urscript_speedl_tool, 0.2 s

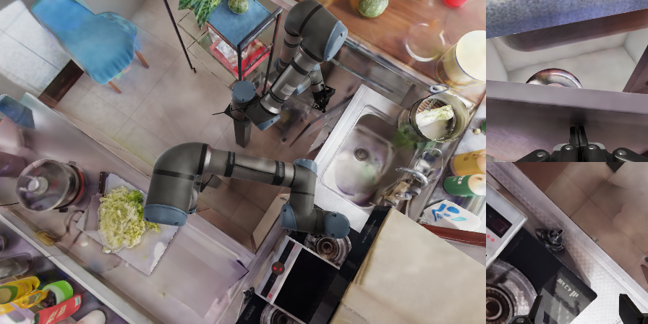R 272 976 -80, 0 100 0, -18 0 98, 72. L 502 1322 532, 44 74 -51, -76 0 -65, 4. Camera 1888, 0 99 16, 100 0 0

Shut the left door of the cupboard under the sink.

speedl(in_tool([0.000, 0.000, 0.000, 0.00, 0.00, 0.00]), a=5) # right
rq_move(44) # right
speedl(in_tool([0.020, 0.004, 0.020, 0.05, 0.05, -0.06]), a=5) # left
rq_move(203) # left
